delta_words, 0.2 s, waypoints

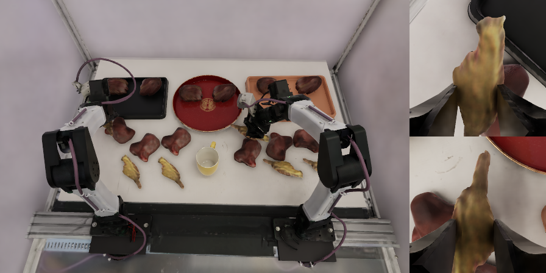R 159 849 514, -65 74 17, 31 5 95, 40. L -398 854 568, -47 74 48, 74 3 67, 42. Camera 939, -1 87 50, 100 1 0

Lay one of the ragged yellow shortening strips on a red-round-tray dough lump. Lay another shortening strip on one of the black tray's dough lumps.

R left 17 up 14 away 53 tipaway 3 cw 5 tipleft 1 close 3 L left 4 up 15 away 42 tipaway 2 ccw 2 tipleft 1 close 1
